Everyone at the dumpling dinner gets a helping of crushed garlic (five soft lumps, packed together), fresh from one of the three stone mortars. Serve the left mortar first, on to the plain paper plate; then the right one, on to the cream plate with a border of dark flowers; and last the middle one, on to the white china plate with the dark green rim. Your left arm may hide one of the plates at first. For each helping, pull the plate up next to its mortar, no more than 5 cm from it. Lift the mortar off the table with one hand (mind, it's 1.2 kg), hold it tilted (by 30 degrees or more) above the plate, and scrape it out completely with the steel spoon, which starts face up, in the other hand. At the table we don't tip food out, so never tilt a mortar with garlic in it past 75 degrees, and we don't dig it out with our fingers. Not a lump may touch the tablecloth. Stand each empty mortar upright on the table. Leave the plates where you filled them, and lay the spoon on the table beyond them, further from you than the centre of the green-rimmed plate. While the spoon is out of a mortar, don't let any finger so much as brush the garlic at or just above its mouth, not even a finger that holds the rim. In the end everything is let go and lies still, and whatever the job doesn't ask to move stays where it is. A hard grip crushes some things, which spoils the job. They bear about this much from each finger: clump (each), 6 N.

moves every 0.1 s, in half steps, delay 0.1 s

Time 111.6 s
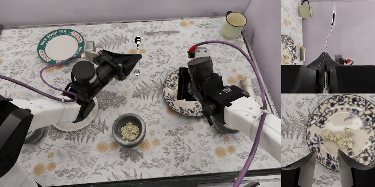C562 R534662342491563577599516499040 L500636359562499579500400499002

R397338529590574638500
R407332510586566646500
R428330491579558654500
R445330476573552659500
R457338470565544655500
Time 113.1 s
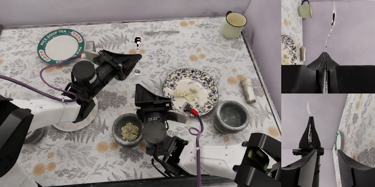C562 R502646333499505600514599495040 L500636359562499579500400499002

R488428503517502529500
R490436502515502527500
R494452500511500521500
R498470498507500512500
R500482500504500508500
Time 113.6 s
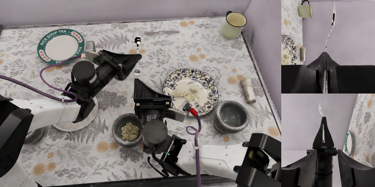C562 R500638333500499600504600501040 L500636359562499579500400499002

R500490500
R500494500
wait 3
R498498506
R497498512
R495498524
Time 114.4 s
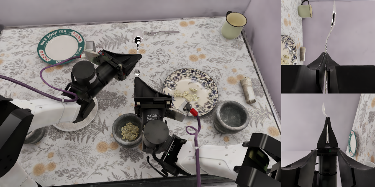C562 R500636333501498600501600502040 L500636359562499579500400499002

R497504532
R496510542
R500520550494500492500
R498528550494498490500
R496530544494496490500
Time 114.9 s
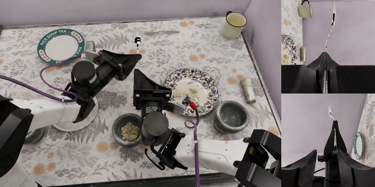C562 R500633339502496600497600504040 L500636359562499579500400499002

R494532536494496490500
R495532530494496490500
R495528522494496492500
R497528518494498492500
R499528514494498492500
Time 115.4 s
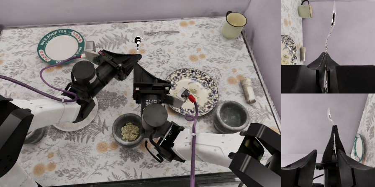C562 R499633343501496600498600504040 L500636359562499579500400499002

R499528512494498492500
R499528512494498492500
R501528512494500492500
R502526510494500492460
R500518506496500496460
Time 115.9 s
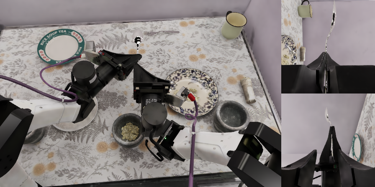C562 R499636344501498600501600502014 L500636359562499579500400499002

R498506502498500498474
hold
hold
hold
hold
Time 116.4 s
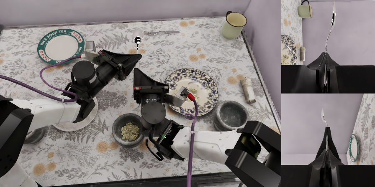C562 R499637344501499600502600501002 L499636359562499579500400499002

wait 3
L500500500500500502525
L500500500500500502525
L500500500500500502521
R500496498
R502492498
R502492498
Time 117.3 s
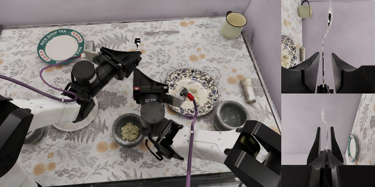C562 R499638344501500600503600500002 L499636359562499579500400499025

R502494498
R500494498
R502494498
R500494498 L486500495
R500494500 L474498491
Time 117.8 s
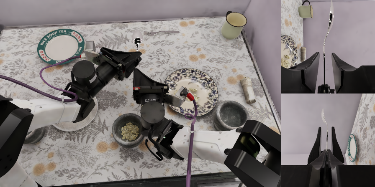C562 R499638344501500600503600500002 L499636359562500579501400500025

R500494498 L456500488502500502500
R500494498 L441506483502498506500
R512492501498496502499 L438516499505494520500
R524492501496492502499 L447526516509490532500
R548490500488486501499 L462542540510486550500
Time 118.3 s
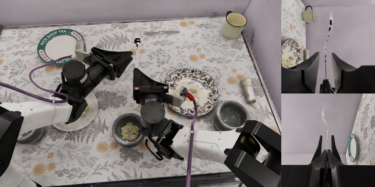C562 R500636345499499600501600501002 L490638361558503582510401497025

R572496499482482501499 L469556559511482565500
R584510494474476499499 L469556573511480575500
R585524490468472499499 L462568580510478581500
R579542486462466494499 L450590578502476586500
R575552483460464494499 L443600574498476590500
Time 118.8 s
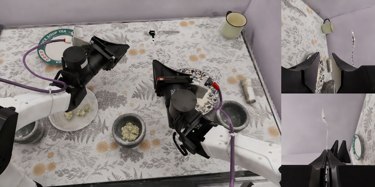C562 R519628346490506599496600493002 L487642373547515587549413489025

R571556479458462494499 L435596565496480592500
R569560475456460496499 L429588559496482594500
R565558473454458496499 L424582551494486594500
R563556469454458498499 L420578544490488594500
R559548469456458498499 L418576534488492594505
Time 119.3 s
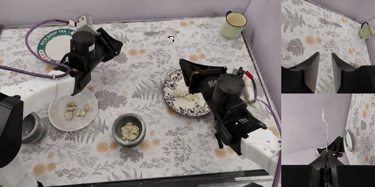C562 R537631346477524594498597475002 L479650383530531590583445492025

R555528468460456500499 L415572530484494593505
R555508468466454502499 L413568522482498593500
R557502469468454505499 L411562518480498593500
R554508466468456505499 L407554512478502593500
R548518466466456506499 L408548506476504593500
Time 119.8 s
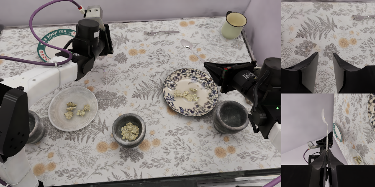C562 R554631346463540584502591458002 L468655389511546588599493492030

R534520463470460507499 L406542502472506593500
R524516465476466509499 L406538498470506591500
R504514466484472507499 L408532494466508591500
R491510472488480507499 L406528490464510588500
R485508477492486506499 L409522486462512588500
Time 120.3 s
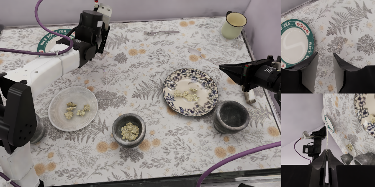C562 R561633343450548572507585448002 L455656392490558581588544480030

R489504485494490506499 L409518484460512586500
R492502490496492504499 L417530484462512578500
R492502492496492504499 L427542485463510568500
R496502494498494504499 L441572483470506553500
R498502496 L454588488476502539500
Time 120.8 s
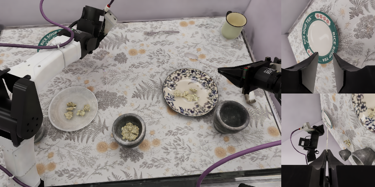C562 R560633341447549570508584447002 L445658391475563573564568464030

L466592490485500525500
L472592491491496516500
L478568493496494510500
L480544497500492506500
L482526499502492504500
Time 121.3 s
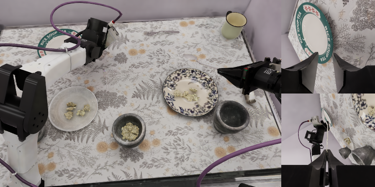C562 R560633341446548569508584447002 L443669390471565570557571457030

L482522497500492504500
L480526495498492504500
L480526493498492506500
L482526493498494504500
L486522493498496504500
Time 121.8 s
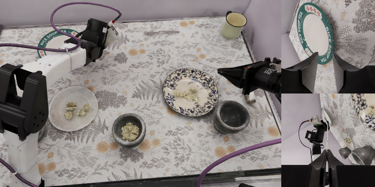C562 R560633341446548569507584447002 L442670390469564570556572459030

L494512496
hold
L502496502
hold
hold
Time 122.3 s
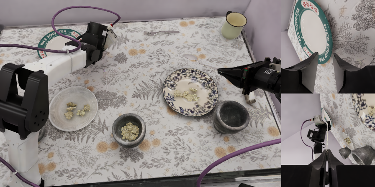C562 R560633341446548569507584447002 L441672389467564569556572460030

hold
L500502502
L498506504
L492512508
L488520509
L483528513
L481534515
L483536517
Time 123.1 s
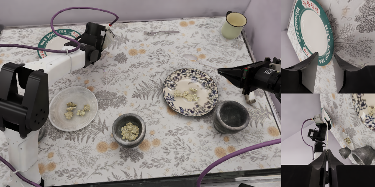C562 R560633341446548569507584447002 L438674391466564569557573461030

L485534517
L489532518
L491530518498506498500
L495526516498506496500
L493528512496506496500
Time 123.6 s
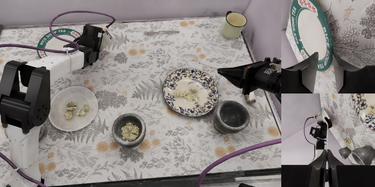C562 R560633341446548569508584447002 L435679393465563569556573462030

L496520510496504496500
L504510508498506496500
L512504507500506496500
L512504507500508496500
L512504507498506496500
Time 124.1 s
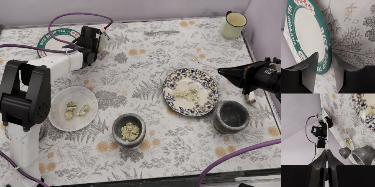C562 R560633341446548569508584447002 L433681394465563569557573462030

L512506505498506496500
L510504502498506498470
L508502502498504498470
L506500502500502500481
L504500500500502500488
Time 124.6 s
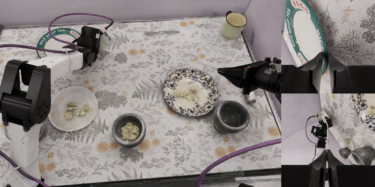C562 R560633341446548569508584447002 L434681394467564569556572460012

L504500500500502498488
L504500500500502498488
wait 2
L510496500
L516492499
L538490494
L557486489
L589484480500502498490
L615486473
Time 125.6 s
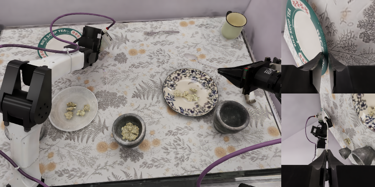C562 R560633341446548569508584447002 L438680394467564569555573460012

L626492464500502498490
L626500456
L619504445498498496490
L611506441496496496490
L605506433496496496490
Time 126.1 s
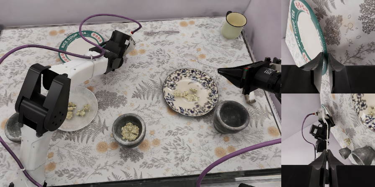C562 R560633341446548569508584447002 L462678387470563572552574457010

L603508429496496496490
L600508418496496496490
L598508412496496496490
L592508406496494496490
L586508404498494496490
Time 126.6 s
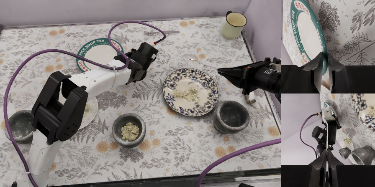C562 R560633341446548569508584447002 L482678375473563572551573455010

L581508398498494496490
L573508393498494498490
L567506389498494498490
L563504389498494496490
L555504386498494496490
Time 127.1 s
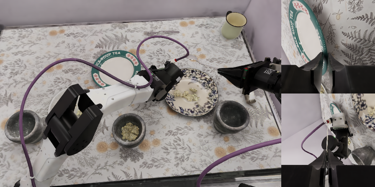C562 R560633341446548569508584447002 L499679354475564573550573453010

L549502386500492496490
L539500396500492496490
L532498405500492496490
L519498431500490496490
L510496450502490496490
